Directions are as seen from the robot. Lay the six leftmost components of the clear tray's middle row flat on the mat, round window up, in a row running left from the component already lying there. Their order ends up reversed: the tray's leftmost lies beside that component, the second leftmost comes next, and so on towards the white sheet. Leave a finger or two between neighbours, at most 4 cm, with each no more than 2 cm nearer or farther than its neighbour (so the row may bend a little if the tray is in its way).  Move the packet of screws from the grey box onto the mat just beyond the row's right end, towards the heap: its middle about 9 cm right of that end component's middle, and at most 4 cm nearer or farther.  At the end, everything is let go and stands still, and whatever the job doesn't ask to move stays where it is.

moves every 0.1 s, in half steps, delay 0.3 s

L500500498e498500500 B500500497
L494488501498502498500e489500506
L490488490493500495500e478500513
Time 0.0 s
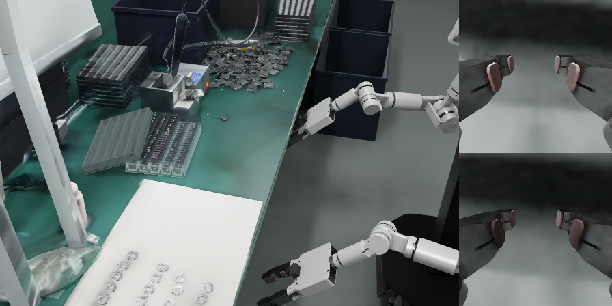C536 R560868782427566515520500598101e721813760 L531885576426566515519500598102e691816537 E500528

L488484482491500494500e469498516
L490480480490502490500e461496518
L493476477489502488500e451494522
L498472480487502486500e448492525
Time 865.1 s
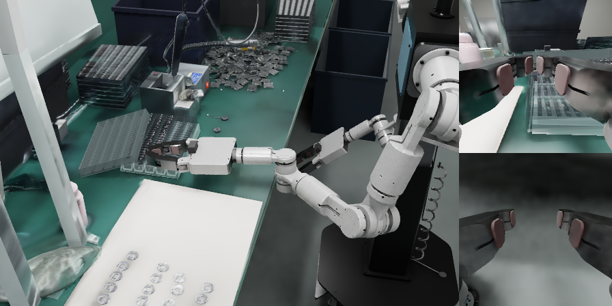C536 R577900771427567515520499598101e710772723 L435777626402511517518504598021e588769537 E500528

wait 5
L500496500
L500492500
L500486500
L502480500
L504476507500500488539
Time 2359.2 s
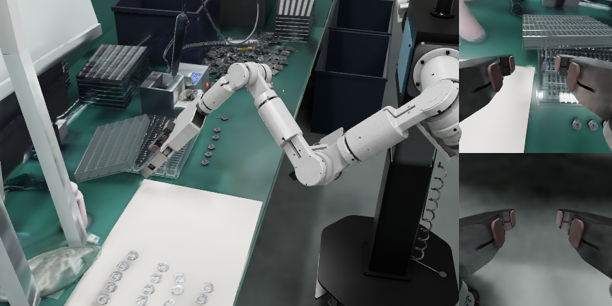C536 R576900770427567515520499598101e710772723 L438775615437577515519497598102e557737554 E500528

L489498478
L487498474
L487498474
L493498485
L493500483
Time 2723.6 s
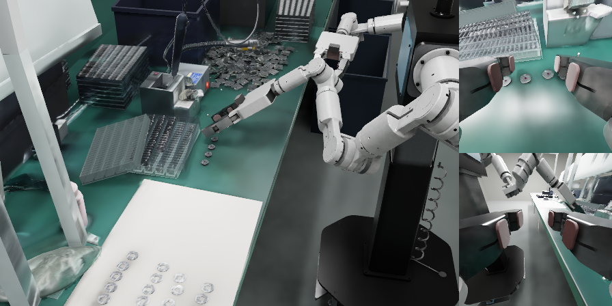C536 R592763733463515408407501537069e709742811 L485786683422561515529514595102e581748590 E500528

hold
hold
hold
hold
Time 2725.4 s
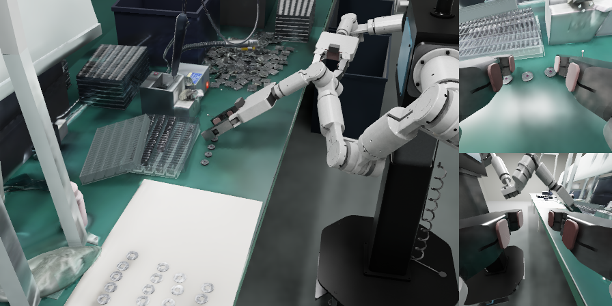C536 R592763733463514408407500537069e709742811 L485788681422561514528514595102e584751590 E500528

L496480501
L493480497
L493476493
L491472496
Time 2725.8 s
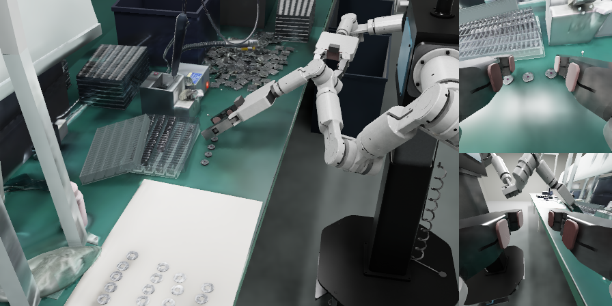C536 R592763733463514408407500537069e709742811 L485786681422561514528514595102e582749590 E500528

L491472496
L491470494
L493480497
L493482495504502501500
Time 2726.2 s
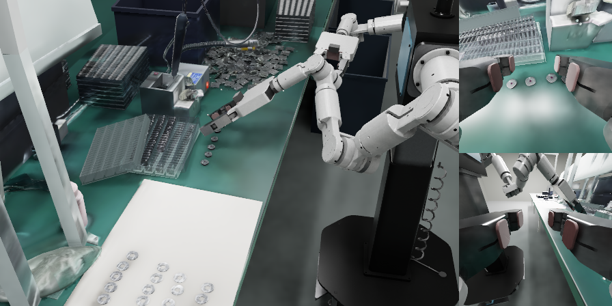C536 R592763733463514408407500537069e709742811 L483781680422561514528514595102e580748590 E500528

L492476489507502503500
L489476486507500505500e507518484
L490476490507500505500e512520488
L494480489507500503500
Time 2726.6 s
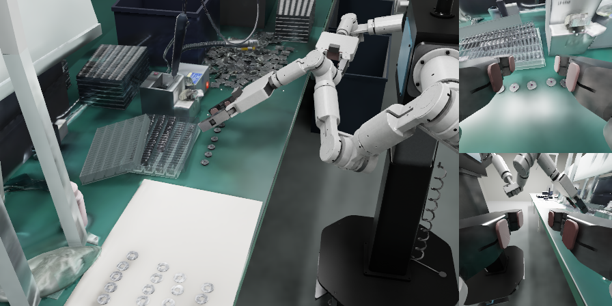C536 R592763733463514408407500537069e709742811 L482776680422560517529512595102e579747589 E500528

L492476489507500505500
L495486493
L499498496
hold
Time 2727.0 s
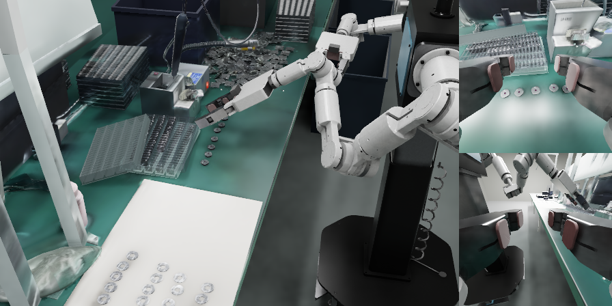C536 R592763733463514408407500537069e709742811 L480771677420556520529508595102e579750586 E500528

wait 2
L503510506498500498500
L506520511493500495500
L508522511493500495500
L509520513493500495500
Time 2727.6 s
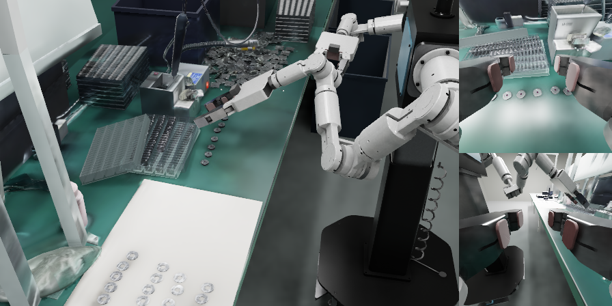C536 R592763733463514408407500537069e709742811 L479770676419556519528508596102e580750586 E500528

L509520513491500496500
L507518513493500497500
L506520511
L508518511
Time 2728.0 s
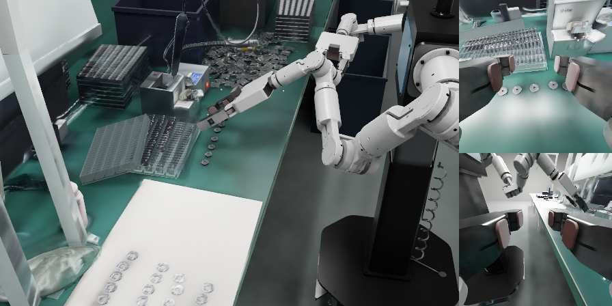C536 R592763733463514408407500537069e709742811 L482776679422560516529512595102e580748589 E500528

L510520508
L510518508
L507516507
L505514507
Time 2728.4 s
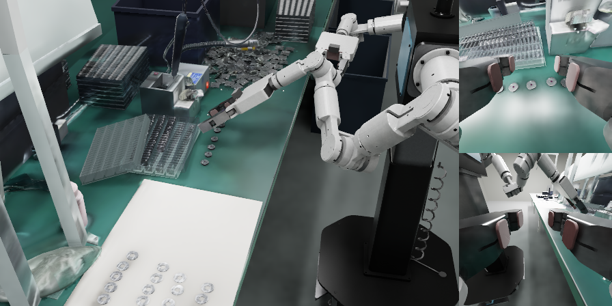C536 R592763733463514408407500537069e709742811 L483780681422561515529514595102e580747590 E500528

L505512505
L504510501
L504512499
L502512500
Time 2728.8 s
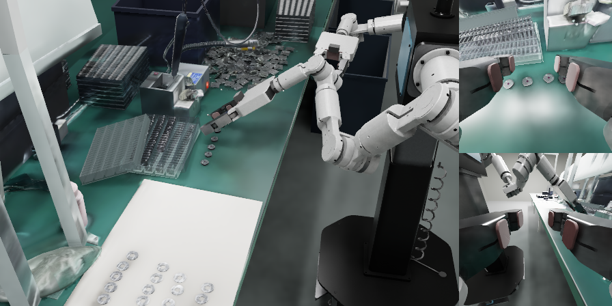C536 R592763733463514408407500537069e709742811 L485784683422561515529514595102e581748590 E500528

L502512500
L502508500
L502508500
L500508500
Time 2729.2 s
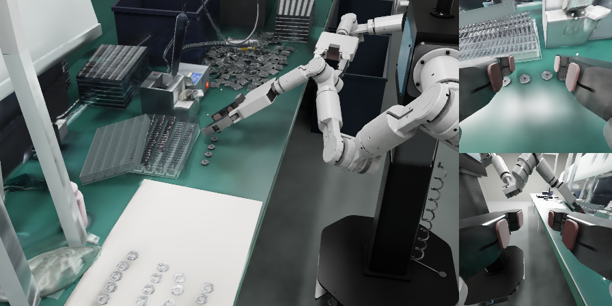C536 R592763733463514408407500537069e709742811 L485786683422561515529513595102e581749590 E500528

L502508500
L502506498
L499502496
L499500494
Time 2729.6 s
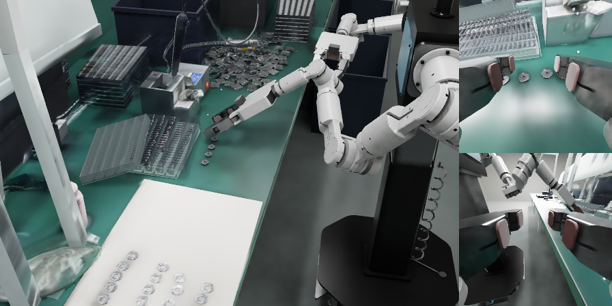C536 R592763733463514408407500537069e709742811 L486788683422561515529513595102e582750590 E500528

L501500494
L501502496e513506504
L500500498e515508505
L499502494
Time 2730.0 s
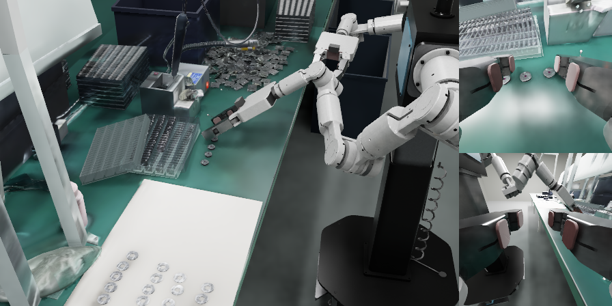C536 R592763733463514408407500537069e709742811 L485788682422560515529514595102e583751589 E500528

L501500494
hold
L499500496
L499500494
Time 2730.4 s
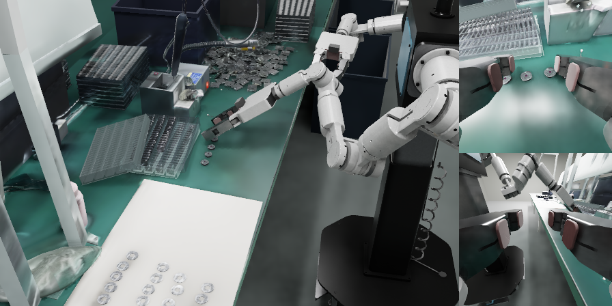C536 R592763733463514408407500537069e709742811 L485788681422560515529514595102e584752589 E500528

L499498496e513506504
L499500496e515506505
L501502496
hold
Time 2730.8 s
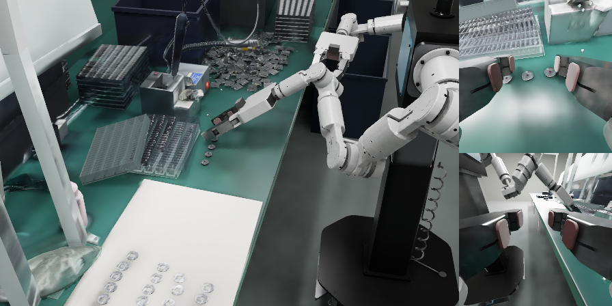C536 R592763733463514408407500537069e709742811 L485788680422560515529514595102e585753589 E500528

hold
hold
hold
L500498502
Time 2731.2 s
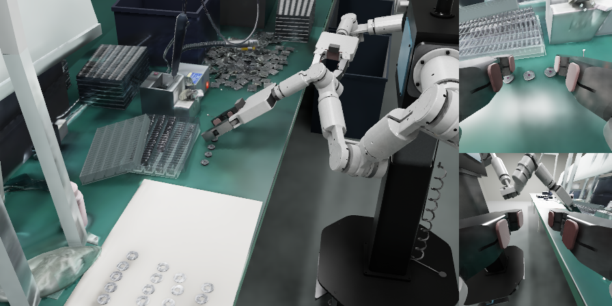C536 R592763733463514408407500537069e709742811 L485788680422560515529514595102e586753589 E500528

L501494504
L499484504
L494474501
L494480501
L495480497
L495474493502500500500
L493470493
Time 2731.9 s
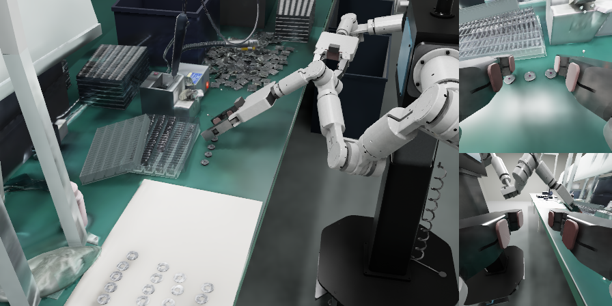C536 R592763733463514408407500537069e709742811 L485786680422561515529514595102e584752589 E500528

L495470493504498501500
L495472493
L495474493504500499500
L494472491
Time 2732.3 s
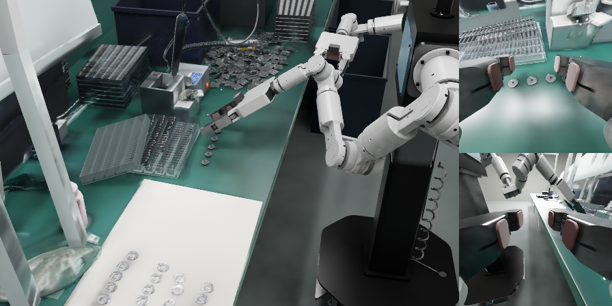C536 R592763733463514408407500537069e709742811 L484781679422561516529512595102e583751589 E500528

L495474493
L493476493502500502500
L490474492
L490474490504500501500
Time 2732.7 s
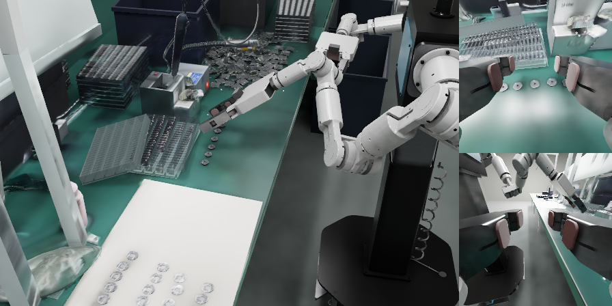C536 R592763733463514408407500537069e709742811 L483775677422561517529510595102e581750588 E500528

L492472491
L492474489
L490472492504500501500
L490472490
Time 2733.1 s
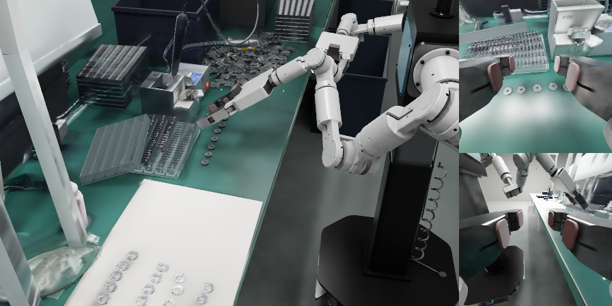C536 R592763733463514408407500537069e709742811 L481770675422560518529509595102e580749587 E500528

L492478491
L488482490502498500500e480486490
L481484487e477486484
L477482486502498502500
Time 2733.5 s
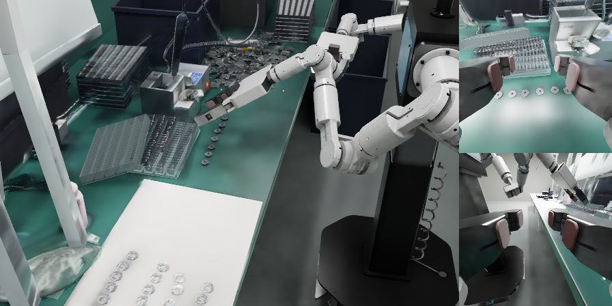C536 R592763733463514408407500537069e709742811 L479765673422559519529507595102e578748586 E500528

L479482486
L480484483504498499500
L479482486
L479484486e477484484
